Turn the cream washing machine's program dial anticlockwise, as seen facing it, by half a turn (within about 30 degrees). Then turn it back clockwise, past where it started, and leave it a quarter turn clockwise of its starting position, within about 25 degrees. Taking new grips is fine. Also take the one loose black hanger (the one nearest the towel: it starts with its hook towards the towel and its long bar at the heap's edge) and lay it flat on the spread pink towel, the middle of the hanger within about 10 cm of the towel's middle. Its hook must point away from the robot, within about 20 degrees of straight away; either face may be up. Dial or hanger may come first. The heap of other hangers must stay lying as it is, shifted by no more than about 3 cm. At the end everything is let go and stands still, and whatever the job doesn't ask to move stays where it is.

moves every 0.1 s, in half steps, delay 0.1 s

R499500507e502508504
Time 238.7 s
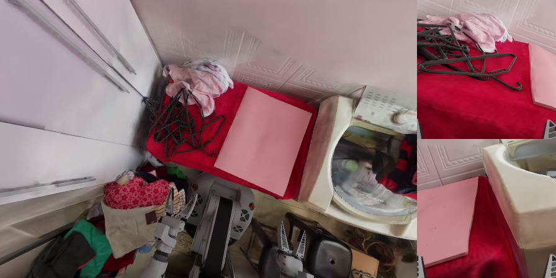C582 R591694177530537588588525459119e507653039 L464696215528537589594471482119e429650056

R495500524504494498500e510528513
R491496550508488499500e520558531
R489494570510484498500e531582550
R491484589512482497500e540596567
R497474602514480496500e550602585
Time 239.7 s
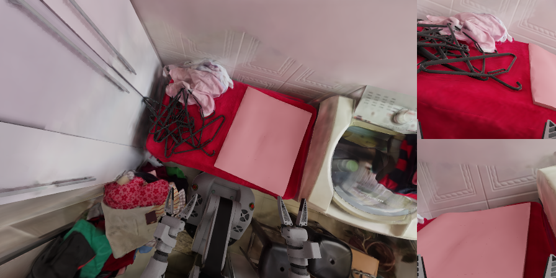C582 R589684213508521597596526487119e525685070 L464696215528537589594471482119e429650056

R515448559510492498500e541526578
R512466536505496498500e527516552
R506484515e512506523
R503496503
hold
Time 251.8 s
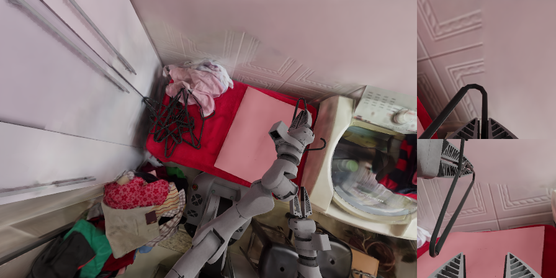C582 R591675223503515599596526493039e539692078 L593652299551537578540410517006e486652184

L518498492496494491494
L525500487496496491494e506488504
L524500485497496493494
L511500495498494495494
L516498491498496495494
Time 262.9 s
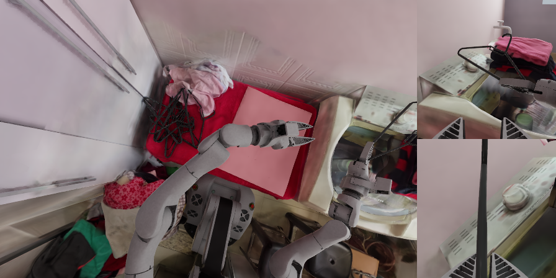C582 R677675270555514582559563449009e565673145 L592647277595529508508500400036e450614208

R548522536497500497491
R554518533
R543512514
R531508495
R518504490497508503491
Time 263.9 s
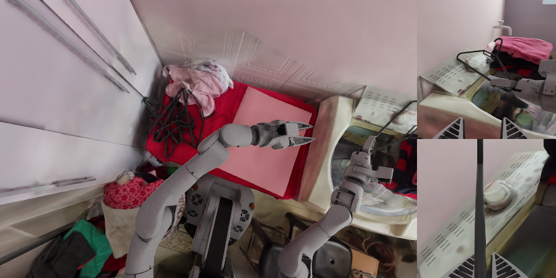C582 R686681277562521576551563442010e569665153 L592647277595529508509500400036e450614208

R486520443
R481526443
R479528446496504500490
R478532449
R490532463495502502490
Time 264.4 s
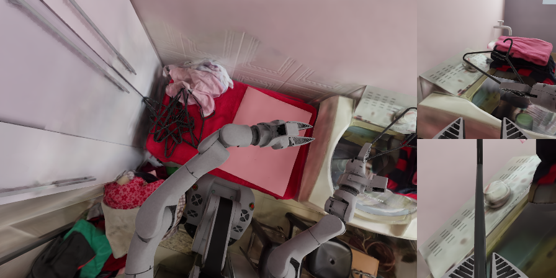C582 R679680268562519576552563442010e561673146 L592647277595529508509500400036e450614208

R491532469495502502490
R485532470495500502490
R478530475495500504490e493524470
R482524484e500520474
R493518490498492496491
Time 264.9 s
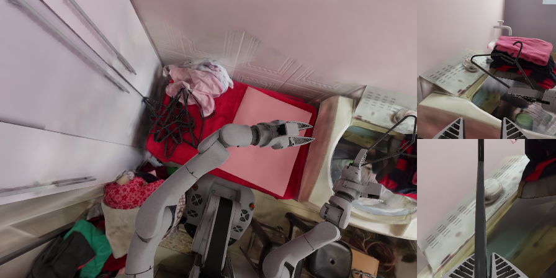C582 R675682261562520576551563441010e558678140 L592647277595529508509500400036e450614208

R497514497503484492491
R489502505503486492491
R487490506504494494491
R488488507
R496494502
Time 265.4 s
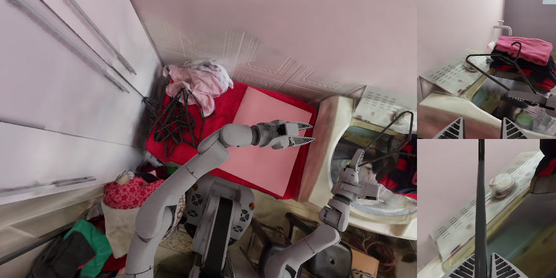C582 R672682262557515581559562448010e561681136 L592647277595529508509500400036e450614208

hold
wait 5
R520500522
R543498542499498503491
R553488547
R555482546499500503491
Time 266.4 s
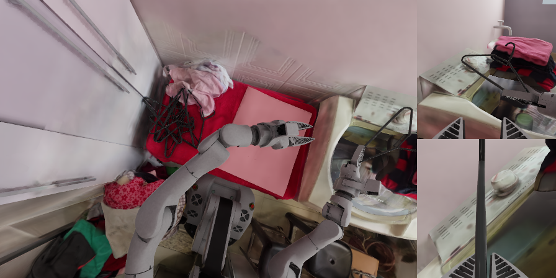C582 R676683268555516582559562448010e565677140 L592647277595529508509500400036e450614208

R557486549
R555482546501500502491
R541492519
R531500495
R521508489497510503491
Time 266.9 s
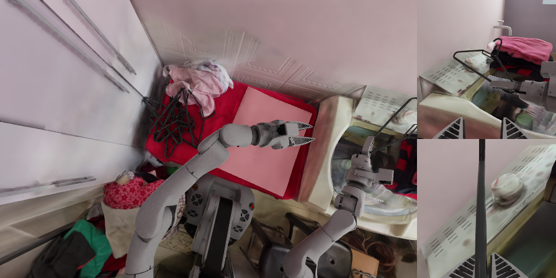C582 R686682277554517582558563449010e574666149 L592647277595529508509500400036e450614208

R515504489493516510491
R510500493492518512491
R514506487491520510491
R503514468493514505491
R494520450495508502490
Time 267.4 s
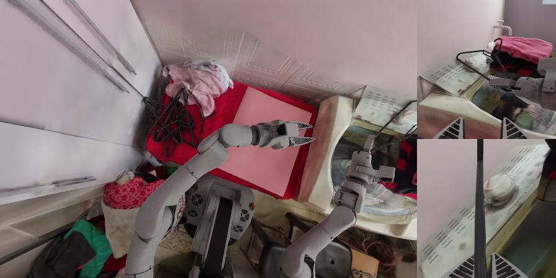C582 R685681278560523577549565442010e571664152 L592647277595529508509500400036e450614208

R488524442496504502490
R485528441496504502490
R483530442496504502490
R483530446495504502490
R496530460494504501490
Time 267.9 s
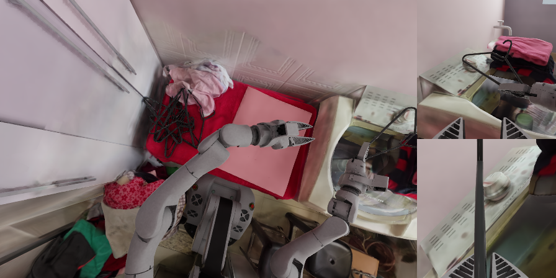C582 R677681269559522578550565443010e564673146 L592647277595529508509500400036e450614208

R499530463494506501490
R496528460495506502490
R498528460495504502490
R503528466495504502490
R507524477498498496490
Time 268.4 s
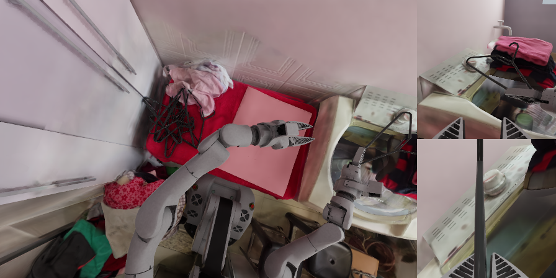C582 R673682264559522578551564443010e560677141 L592647277595529508509500400036e450614208

R509520485501490493490
R498508496504490494490
R488490507504494494491
R491490508
hold
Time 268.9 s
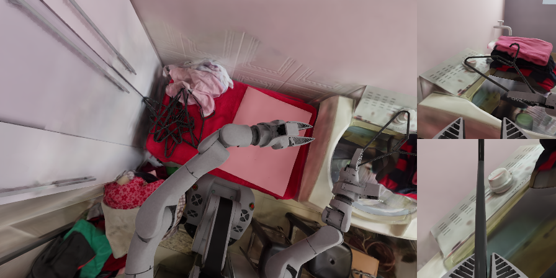C582 R671683263555518582557563448010e561680137 L592647277595529508509500400036e450614208

hold
hold
hold
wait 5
R520498522
R539496540
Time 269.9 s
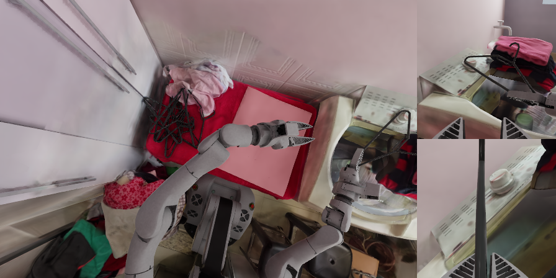C582 R672683264555518582558563448010e562680137 L592647277595529508509500400036e450614208

R536488532
R527494508
R521508493
R517508488498508505491
R511506491495512509491
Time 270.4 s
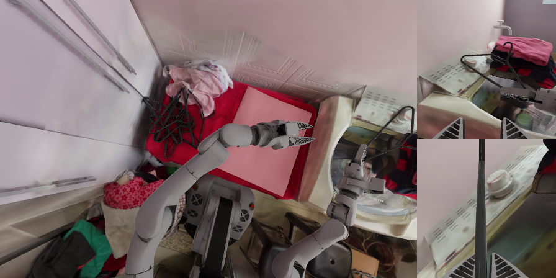C582 R678684268555518581557563447010e566676142 L592647277595529508509500400036e450614208

R508502492493514510491
R512508488491516510491
R508514479492512506491
R503520468493508503490
R503524462495506502490
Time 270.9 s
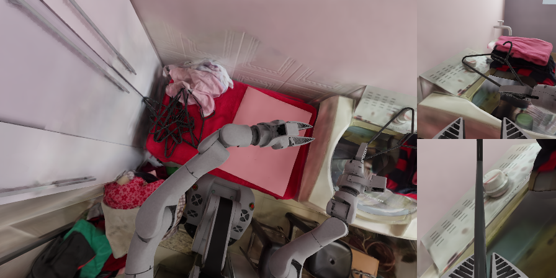C582 R676682269558523578550565443010e563674145 L592647277595529508509500400036e450614208

R503524462495506502490
R510524467495508502490
R514524477498498496490
R515522480501490493490
R504510489503492492490
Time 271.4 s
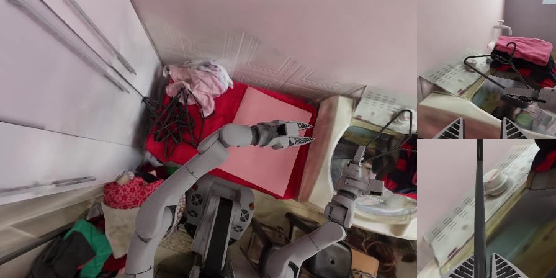C582 R675683265556521580555564445010e562677141 L592647277595529508509500400036e450614208

R489494505504496494490
R486492508
R495498502
hold
hold
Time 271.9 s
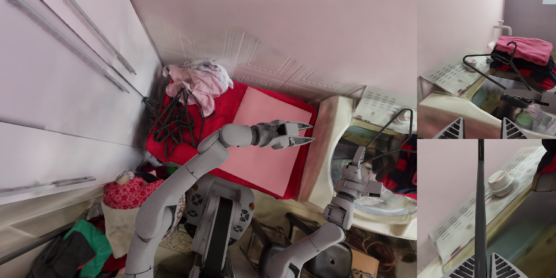C582 R674682265555518581557563447010e563678139 L592647277595529508509500400036e450614208

hold
R504500505
R510500509
R516504502
R521508493
R519508489499506503491
R513504490498512505491
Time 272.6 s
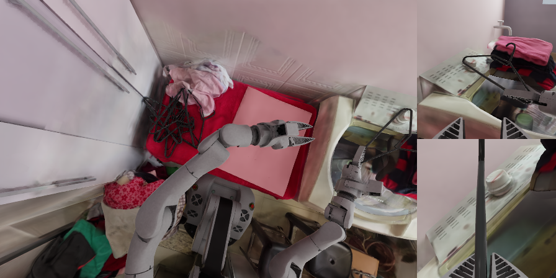C582 R676684265555518581557563447010e564678140 L592647277595529508509500400036e450614208

R508502492497514508491
R513504490494516507491
R528506505493516505491
R544508520495516504490
R551510526496516506490
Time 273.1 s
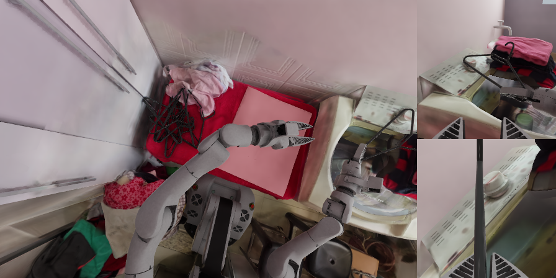C582 R676682269560521577550565443010e562674145 L592647277595529508509500400036e450614208

R552512523494516507490
R538514507495510504490
R539510498495510504490
R544510500495512504490
R544510500496512502490
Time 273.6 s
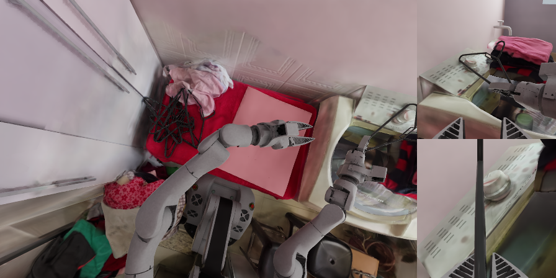C582 R681682278563524574545566440010e565665153 L592647277595529508509500400036e450614208

R541510493496512502490
R531508486501498497490
R525508482503486492490
R511500491504488489490
R493488505505494491491
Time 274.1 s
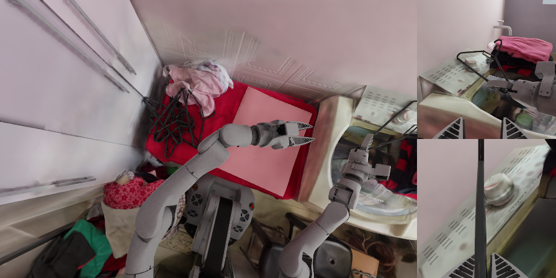C582 R686682279561519577551565443010e570663154 L592647277595529508509500400036e450614208

R491488508503496497491
R498500501
hold
hold
hold
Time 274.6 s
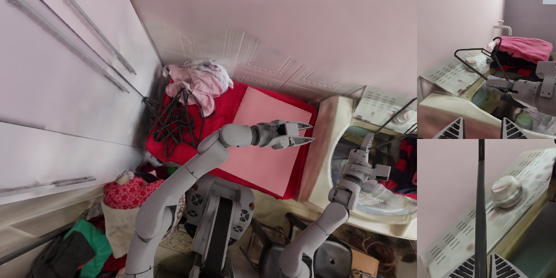C582 R684680280560517578553564445010e571665152 L592647277595529508509500400036e450614208

R504502470499490498491
R507506440496478495491
R514512437496482495491
R514514437494482496491
R512512432494478496491
R516510436495482493491
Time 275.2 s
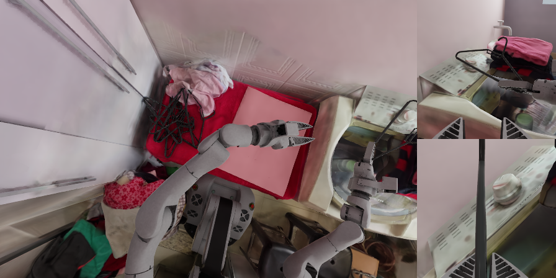C582 R685681267544518588565561455010e579672141 L592647277595529508509500400036e450614208

R514510437495480493491
R513510429494476496491
R518508436494484496491
R520516465497494497491
R520518485
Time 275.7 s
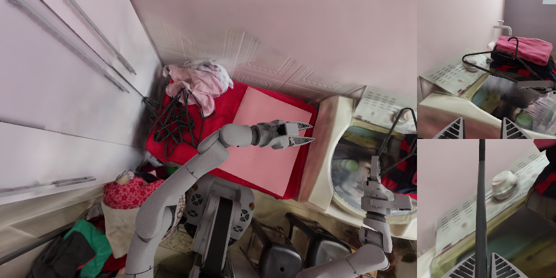C582 R687682254532519593573557463010e589674130 L592647277595529508509500400036e450614208

R520512491496506502491
R515506494495512504491
R509500496495516504491
R514504492493518505491
R511506510496522506491
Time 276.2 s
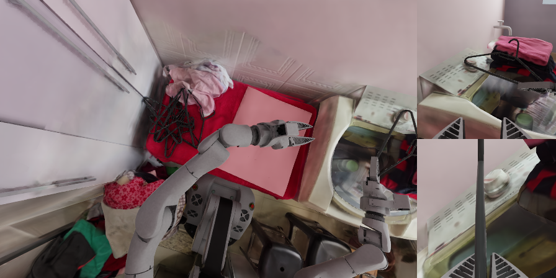C582 R687683254536522591570558459010e587675131 L592647277595529508509500400036e450614208

R508508529498526505490
R505510537498528505490
R505512537498528505490
R510512537496528506490
R512512536497528508490
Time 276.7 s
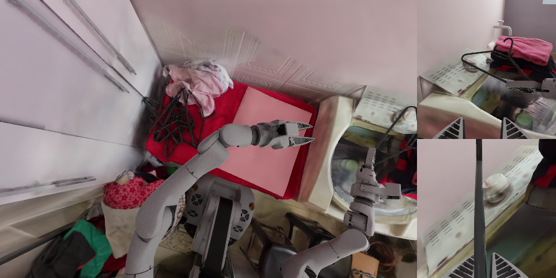C582 R684681265550522584559562449010e575673142 L592647277595529508509500400036e450614208

R513514536499528507490
R516516532499528507490
R518518512496520506490
R518518507495518504490
R521520508495518504490
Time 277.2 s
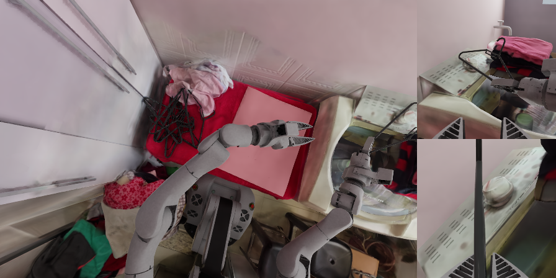C582 R684680276562522576548565442010e568665152 L592647277595529508509500400036e450614208

R518520507496518506490
R516522502495516504490
R514522492499500498490
R513520485501484493490
R504510494503486492490
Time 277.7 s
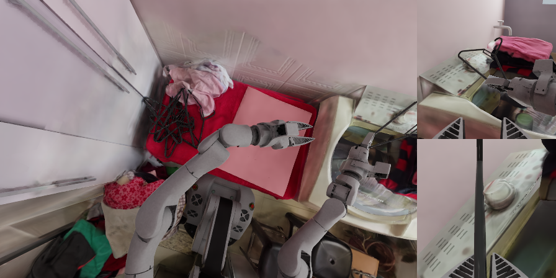C582 R685681280563520575548566442010e568661156 L592647277595529508509500400036e450614208

R492490506503494492491
R489490509
R496498502
hold
hold
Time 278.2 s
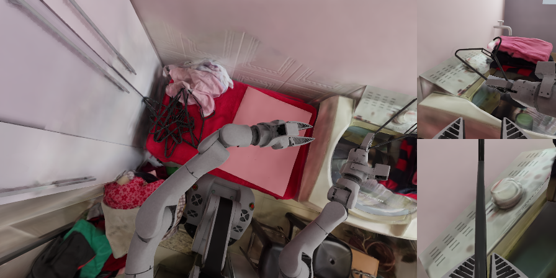C582 R684680281561517577552565444010e571665152 L592647277595529508509500400036e450614208

hold
R501502473499488498491
R506504443496478495491
R517514434494482496491
R515514434494480496491
R513512429496476495491
R517510434496482495491
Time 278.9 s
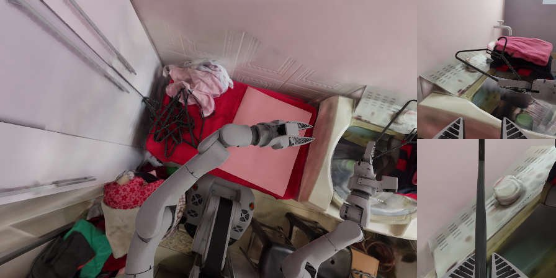C582 R684680269547517587563562454010e577672143 L592647277595529508509500400036e450614208

R515512434494480496491
R511510430496476495491
R519508433495482493491
R521516463495492498491
R525518482
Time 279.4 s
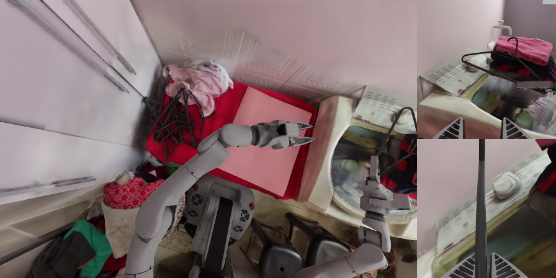C582 R687683254532519593573557464010e589675130 L592647277595529508509500400036e450614208

R518510490499506503491
R516498493499514503491
R509500496497516503491
R510508493495516504491
R508508509498520505491
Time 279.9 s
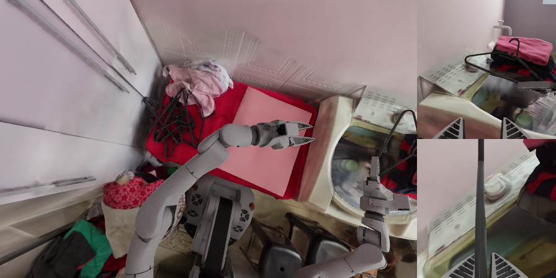C582 R688683254536520591570558459010e586675132 L592647277595529508509500400036e450614208

R506508528499526507491
R503508538498528505490
R506510539498528505490
R508512538499528507490
R506516539499526507490
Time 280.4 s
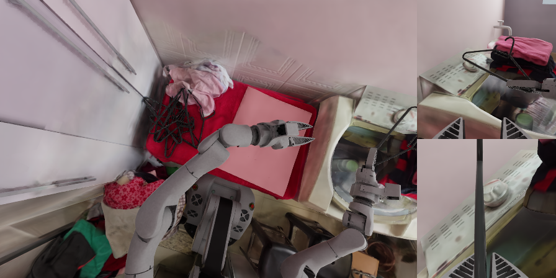C582 R686681264552520583559562448010e575673142 L592647277595529508509500400036e450614208

R496518545500522509490
R489514551500520509490
R491514534499512507491
R493512529501510506491
R498510529500512504491
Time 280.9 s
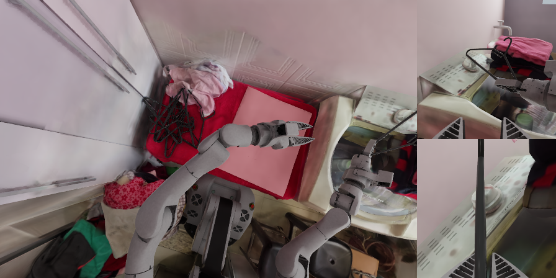C582 R687681273565521573547565440010e568666152 L592647277595529508509500400036e450614208

R496508530500512504491
R495508524500508504491
R494506516502492499491
R491506510502478495491
R490500507502482495491
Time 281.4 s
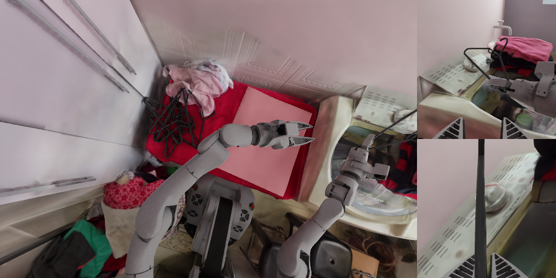C582 R686681279566520573546566441010e567661156 L592647277595529508509500400036e450614208

R487488510502490495491
R488488512503494497491
hold
hold
hold
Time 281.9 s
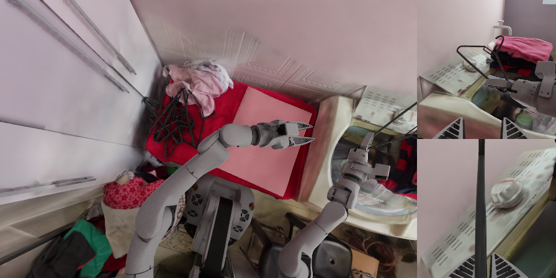C582 R684680281561517578552565445010e569664153 L592647277595529508509500400036e450614208

hold
R479488492500486504491 L475498509506504499500
R458474484499472507491 L453496516512506501500
R450470471497470508491 L441498526512504501500
R443476470497470508491 L444494522513504501500
R460486478498480505491 L462498517509502500500
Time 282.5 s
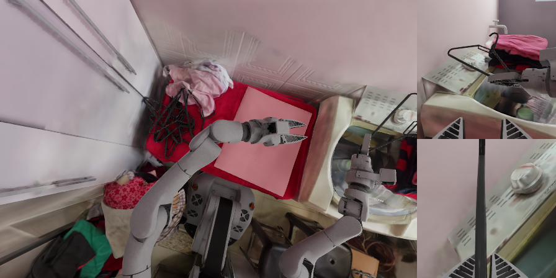C582 R672674278541521589558569457010e572668149 L582646280595529506504508400036e446614208

R462490477500482504491 L465500511509504500500
R444486477501476506491 L461502511512506501500
R448488477498478505491 L461502515510504502500
R448490475497480503491 L462502512509502500500
R439488474498480505491 L458500509511504500500
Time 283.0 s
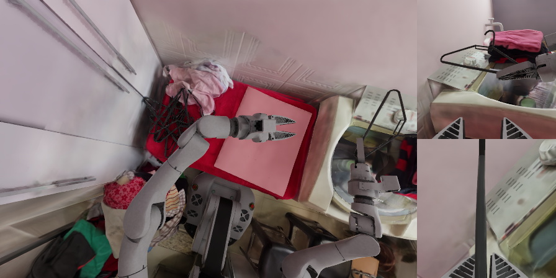C582 R660671274525523594562571466010e576670145 L574646282596529505501515401036e441614208

R439490474498480505491 L458502508510506502500
R437494475498478505491 L458502509510504502500
R436494473500478504491 L458502509512504501500e477510497
R436494473500480504491 L459504505512506501500
R435496472498480505491e517512475 L460510502511506500500
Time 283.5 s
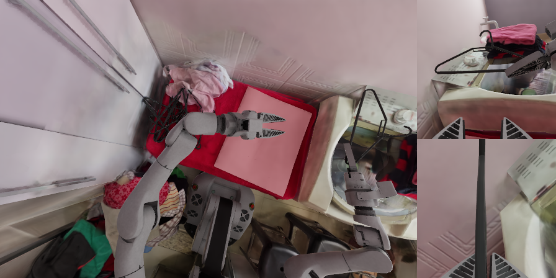C582 R642669268505524597564574478010e578671142 L564645283595530503496524403036e436615207

R433496472499480507491e521512473 L458508503512504501500
R443510470497482503491 L458508503512504501500
R440508472497482503491 L460506498513506501500
R437500471498480505491 L458508499513506501500
R440508472497482503491 L460510498512504501500
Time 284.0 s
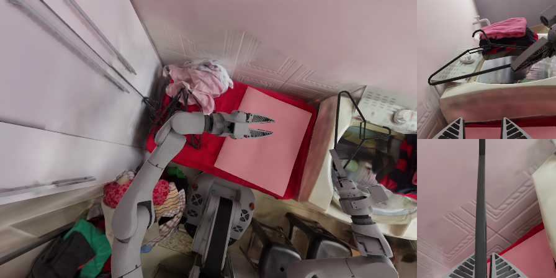C582 R623667262485523596562578491010e582674137 L555647283595530501490534406036e431616206

R445514469495482504491 L461510495512504501500
R437512471497480503491e529510457 L461512491512506501500
R445514469497482503491 L461512491512506501500
R445512469497482503491 L465512489513506501500
R436512469497480503491 L466514487513506501500
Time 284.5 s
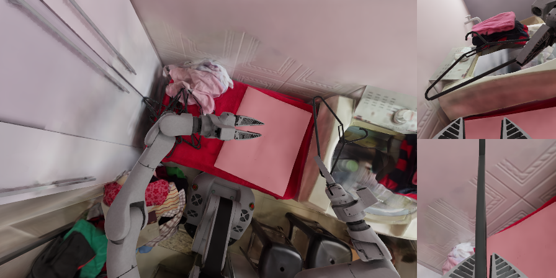C582 R606667254467523592559581501010e588676127 L545650282595531500486543411036e426618204

R439510470498480505491 L466516487512506501500
R439512470498480505491 L467516484512506501500
R440512467498480505491e528498464 L468516481513506501500
R439512466498478505491e529494466 L468518481512506501500e476496491
R448514466497478503491 L468520481512506501500e476494491
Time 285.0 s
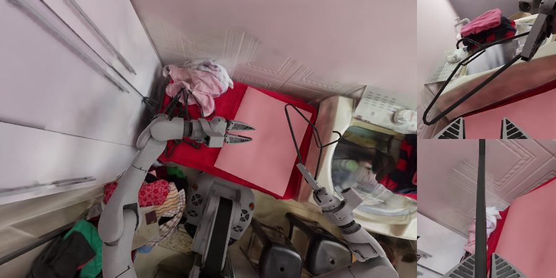C582 R588669247448521583554584512010e593677120 L537654277595532498481552417036e420620202

R444510466498478505491 L468508481515506500500
R449512468498480505491 L471510480513506499500
R450514465498476505491e531482480 L471524473512506501500
R449518463498474505491e535476485 L471526469513506501500
R472508475499482503491 L476520475511504500500
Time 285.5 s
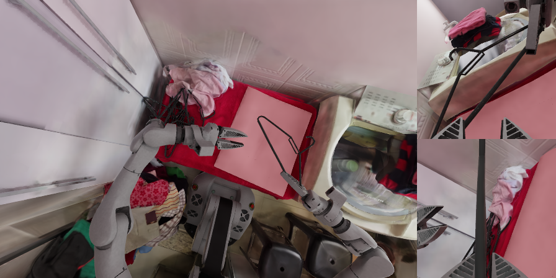C582 R570672236428518567543587523010e600674115 L530658271595532496476562425036e414621199

R477506477499484503491 L486512489
R474508474500482504491e532472493 L497502497
R479508477499482503491e535468491
R499502487500490500491
R500498491503490501491 Le503488503
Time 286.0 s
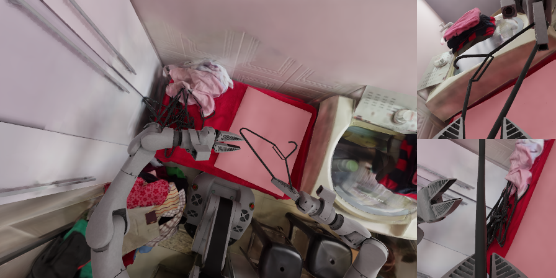C582 R563674230418516555536589528010e606668114 L528660270594533496475563427036e411621198

R495504489501490502491 Le503486503
R499498494501492502491e527470497 L499488503
R499500494500492500491e528468494
R514494498503496497491
R505494498502496499491
